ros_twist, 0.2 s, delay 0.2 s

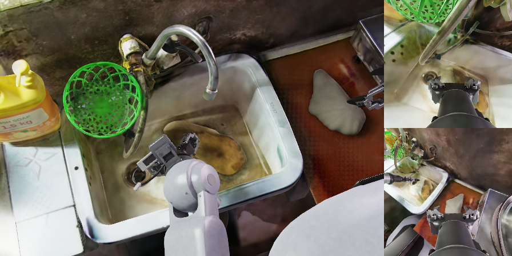R 377 -246 270, 43 28 -86, 54 -84 -1, 90. L 441 166 86, 62 0 -79, 29 -93 23, 90. Camera 30 236 1101, 40 -12 -91, -30 -96 0

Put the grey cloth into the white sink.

right_twist: {linear: {x: 0.026, y: 0.002, z: -0.121}, angular: {x: -0.14, y: 0.26, z: -0.17}}
right_gripper: {position: 0.090}
left_twist: {linear: {x: 0.052, y: -0.078, z: -0.039}, angular: {x: 0.04, y: 0.15, z: 0.31}}
left_gripper: {position: 0.090}
